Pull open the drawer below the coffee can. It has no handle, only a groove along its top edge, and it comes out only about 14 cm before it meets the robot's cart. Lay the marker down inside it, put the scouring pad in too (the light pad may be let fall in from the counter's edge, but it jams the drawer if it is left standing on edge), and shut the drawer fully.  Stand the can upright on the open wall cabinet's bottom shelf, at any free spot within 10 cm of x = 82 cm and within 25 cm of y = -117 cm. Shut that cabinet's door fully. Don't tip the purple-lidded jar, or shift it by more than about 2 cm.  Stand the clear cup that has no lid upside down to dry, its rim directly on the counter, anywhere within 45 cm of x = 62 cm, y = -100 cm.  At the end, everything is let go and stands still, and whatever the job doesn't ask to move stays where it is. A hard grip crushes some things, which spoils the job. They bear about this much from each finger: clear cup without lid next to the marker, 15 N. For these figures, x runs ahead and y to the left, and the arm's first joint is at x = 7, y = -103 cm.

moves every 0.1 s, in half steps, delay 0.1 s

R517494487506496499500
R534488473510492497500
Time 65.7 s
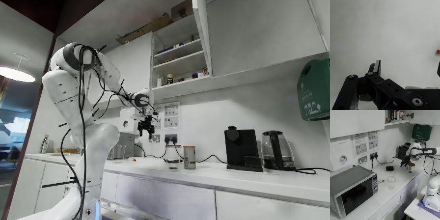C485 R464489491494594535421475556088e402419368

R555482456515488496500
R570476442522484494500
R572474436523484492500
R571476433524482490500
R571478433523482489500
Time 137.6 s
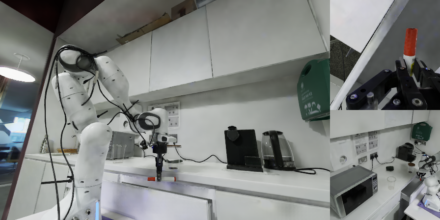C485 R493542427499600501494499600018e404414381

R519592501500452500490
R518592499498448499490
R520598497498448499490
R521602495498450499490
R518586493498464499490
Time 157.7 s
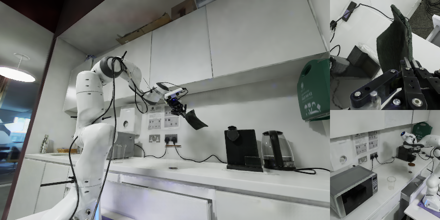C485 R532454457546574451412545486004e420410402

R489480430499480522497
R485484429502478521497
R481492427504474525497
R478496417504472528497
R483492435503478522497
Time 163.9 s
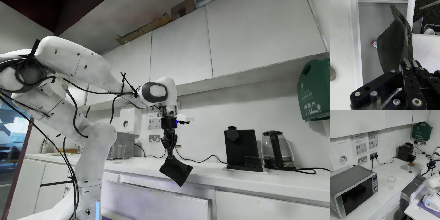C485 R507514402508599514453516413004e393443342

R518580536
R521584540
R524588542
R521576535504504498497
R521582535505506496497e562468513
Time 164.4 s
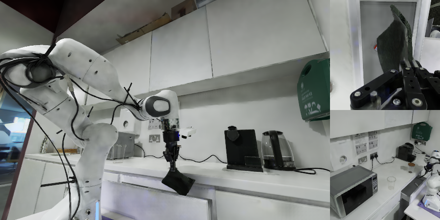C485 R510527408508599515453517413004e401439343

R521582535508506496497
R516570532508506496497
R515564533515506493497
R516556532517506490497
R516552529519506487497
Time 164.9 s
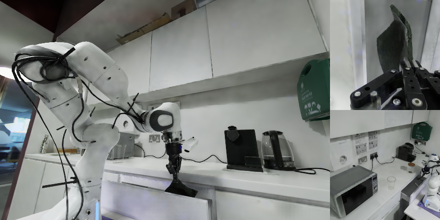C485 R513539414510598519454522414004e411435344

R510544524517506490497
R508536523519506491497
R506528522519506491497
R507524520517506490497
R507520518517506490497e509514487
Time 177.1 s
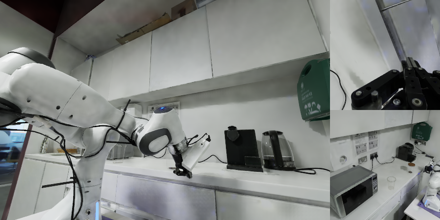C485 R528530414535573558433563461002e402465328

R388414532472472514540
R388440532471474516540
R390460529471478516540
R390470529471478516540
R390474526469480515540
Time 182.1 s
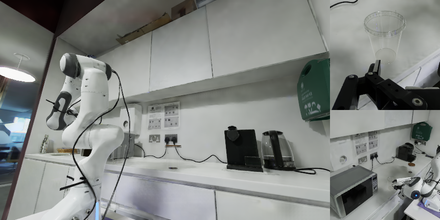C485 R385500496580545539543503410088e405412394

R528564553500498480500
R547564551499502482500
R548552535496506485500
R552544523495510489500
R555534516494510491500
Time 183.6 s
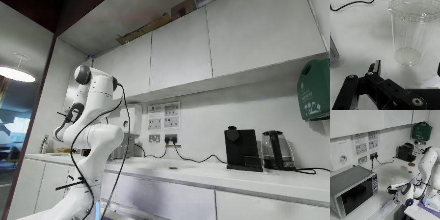C485 R389514511581537546549503413088e404413419

R544516495495508494500
R542514493495508494500
R542514493495508494500
R542514493495508494500
R538512493495506494500
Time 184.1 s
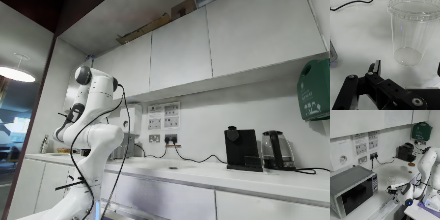C485 R390515511581537546548503412088e404413420

R526506494496504495500
R514500495
R504496495
R500494497
R497494498
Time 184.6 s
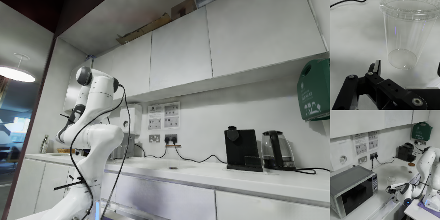C485 R395517511583536543545501411088e404413421

R497494498
R498496499
R498496499
hold
hold
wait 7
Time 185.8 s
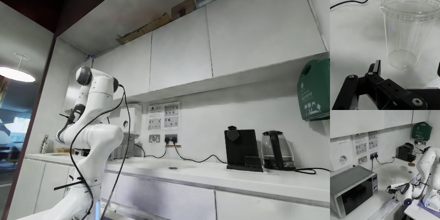C485 R394516510583535543546500411088e404413421

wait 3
R514514508
R525526516
R546542529
R558558540
R547558534
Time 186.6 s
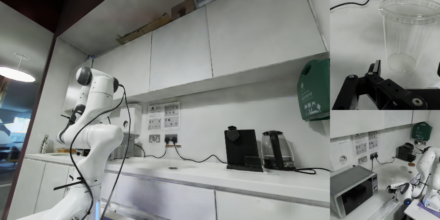C485 R398517512584533543546499411088e405413421

R542556533500502507500
R539548531501500508500
R527538527503500510500
R528532526503500510500
R528528523504500508500
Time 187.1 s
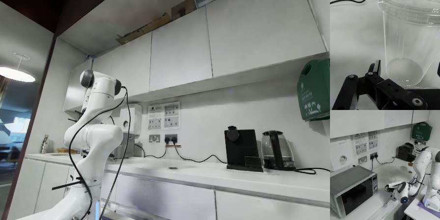C485 R406522517584533542546497411088e407414426

R528526523504500508500
R521526518504500508500
R518526516504500508500
R518524513504498508500
R518524513504498508500
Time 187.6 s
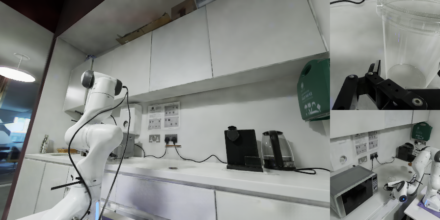C485 R411522519584533542545497411088e408414427

R521524513504498508500
R522522511504500508500
R520520510504500508500
R514518508504500508500
R510516507504498508500
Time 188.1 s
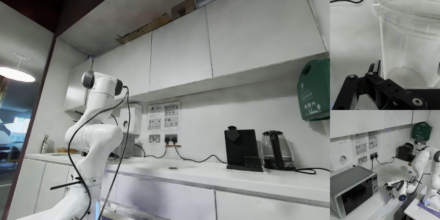C485 R414523520584534542545497411088e408414427

R505516506504498508500
R504514505504498508500
R504514505504498508500
R505514506504498508500
R506510505505500506500
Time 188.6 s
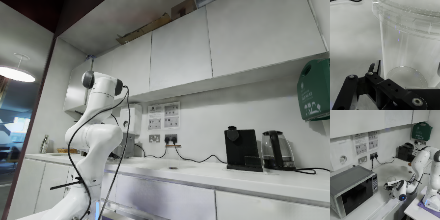C485 R414524520584535542546497411088e409414427

R503508502
R502504501
hold
hold
hold
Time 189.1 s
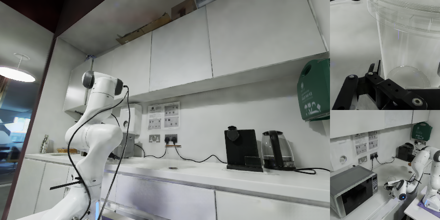C485 R415525521583536543546500411088e409414427

hold
R499500502498500499492
R499500502498500499492
R499500502498500499494
hold
hold
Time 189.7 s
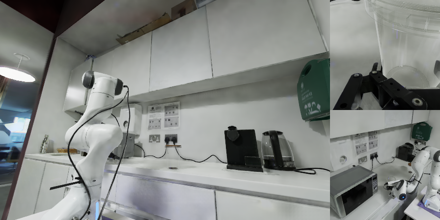C485 R415525521583536543546501411080e409414426

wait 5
R499482502
R499466502
R504438505507502498500
R509414509512502497500
R517404515525506493500
R523402519534508490500
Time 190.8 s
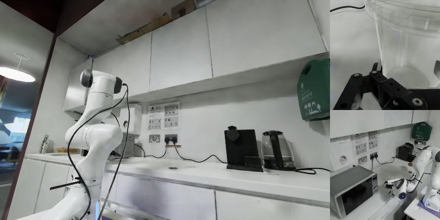C485 R415518523583533545546503411080e408413423

R528406523542510486500
R529414528547510487500
R528420530549510487500
R526424532549510487500
R518452523577512514500
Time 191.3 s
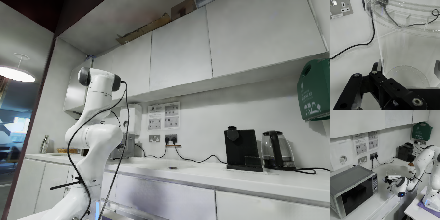C485 R420501528587513547544521413080e408412420

R508480516604512541500
R504496508624512561500
R500500503629512567500
R499498502598508549500
R499498502601508551500
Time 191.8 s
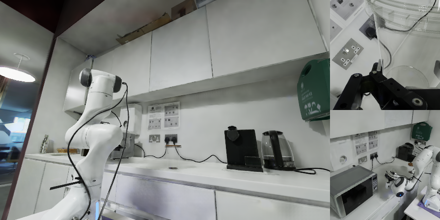C485 R422496530588507546524578443080e408413422

R499498502612510557500
R499500502628510566500
R497500500631510568500
R497500500599508550500
R496500499601508551500
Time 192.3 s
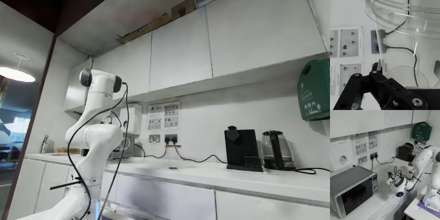C485 R422496530588507546487599509080e408413422

R497500500612508557500
R497500500626510565500
R498500499628510566500
R498500499598508549500
R497500498599508550500
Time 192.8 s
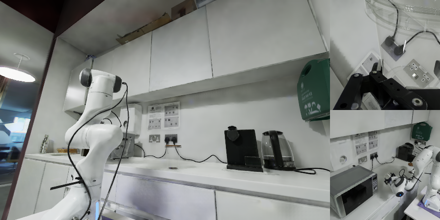C485 R422497530588507547458558570080e408413422

R497498498612508557500
R497498498585506542500
R497498498551504525500
R498498499525502510500
R498498499514502505500
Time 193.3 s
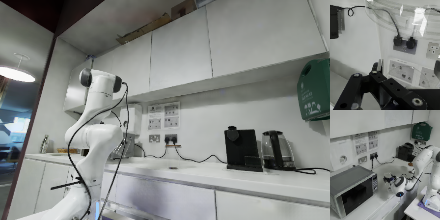C485 R422497530588507547453505588080e408413422

R498498499509502501500
hold
hold
hold
hold
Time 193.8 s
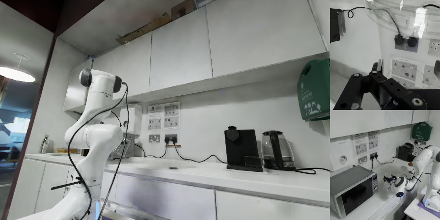C485 R422496530588506547453499588080e408413422

hold
hold
hold
hold
hold
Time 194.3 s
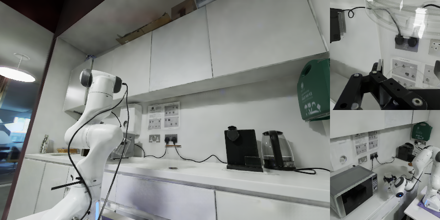C485 R422497530588506546453499589080e408413423

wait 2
R501512498
R501524498
R501542498
R498556499
R498554499
R500548500
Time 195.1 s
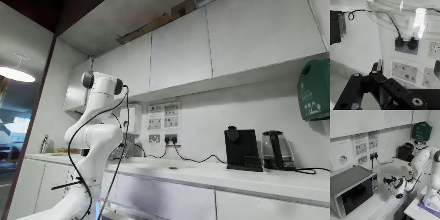C485 R422502530588506547453500588080e409414427

R500530500
R500514500
R489510495
R478510489
R470512483
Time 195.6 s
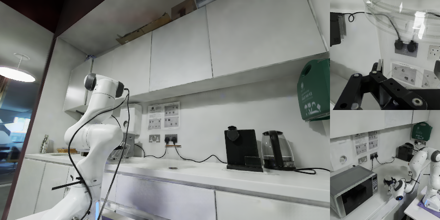C485 R421505530588505547453500588080e409415432

R465512480
R475512480
R478514479
R479514477498504503500
R479514477496504505500
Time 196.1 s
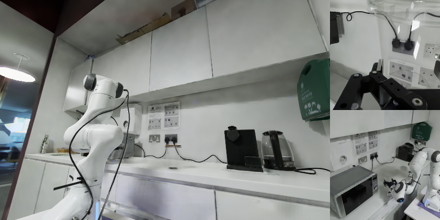C485 R416506529587504549451500587080e408416432

R484514481496504505500
R485514479498506506500
R485514479499506504500
R484514478498506503500
R483514480498504503500
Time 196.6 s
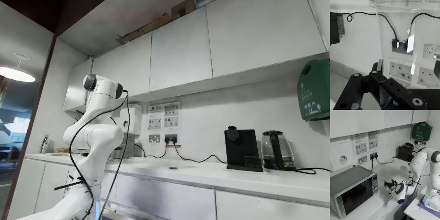C485 R414507527587504549451500587080e407416433

R487514481496504505500
R492512484498506506500
R496510485498506506500
R498508486499506504500
R498508486498504503500
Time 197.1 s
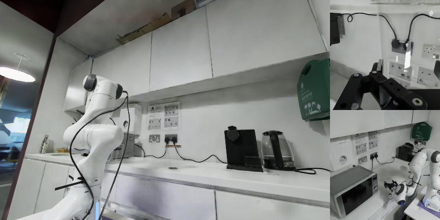C485 R412507527587504549451500587080e407417434

R498508486498504503500
R499508487
R501506491
R504504495
R503502500
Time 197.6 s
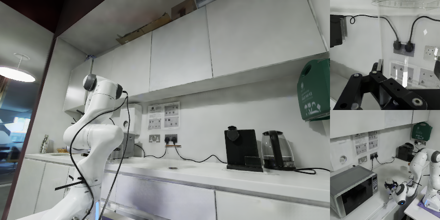C485 R411508525588506547453500588080e406417434

R504500501
hold
hold
hold
hold
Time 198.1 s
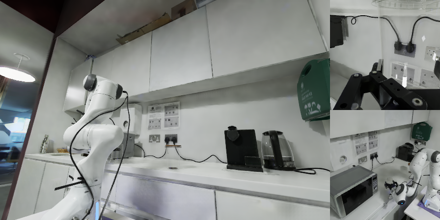C485 R412509525588506547453500588080e407417434

hold
hold
R499498502500500500508
R499498502500500500508
R499498502500500500506
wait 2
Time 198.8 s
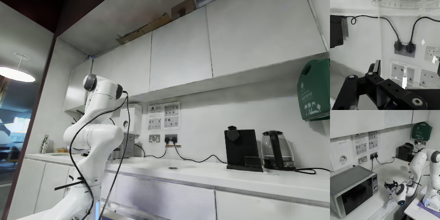C485 R412508525588506547453500588088e407417434

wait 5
R495492494
R489484487
R484474481
R479464475
R463448466
R446436458
R431428452
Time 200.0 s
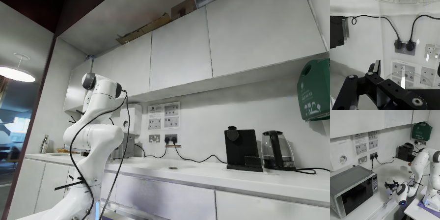C485 R408505522588507547453498588088e406416431

R422424451
R445442463
R472462477
R495480489
R506490495495502496500
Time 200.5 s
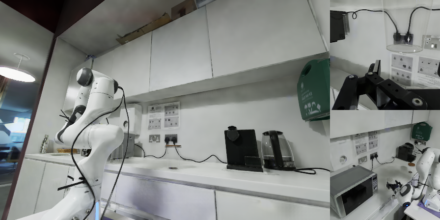C485 R396496516588506548452497588088e403414423

R506494495495502496500
R506494495
R505494496
R502494497
R500496497
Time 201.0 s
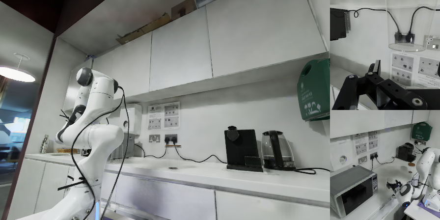C485 R397495516588506547453500588088e403414423

hold
hold
hold
hold
hold
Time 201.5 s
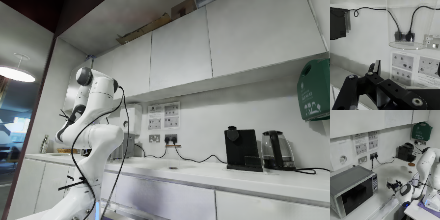C485 R397494515588506547453500588088e403414422

hold
hold
hold
hold
hold
